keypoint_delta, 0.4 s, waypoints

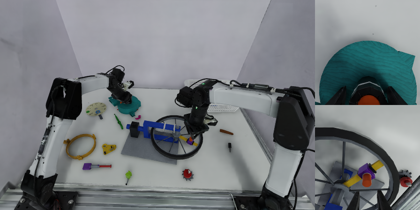R 169 545 422, -1 100 0, 34 0 -94, 25. L -179 607 728, 25 88 41, 85 0 -53, 50. Camera 666, 2 66 75, 100 -2 0

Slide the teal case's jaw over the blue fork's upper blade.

R500500500502499496499499504 L502496501508496500502496507
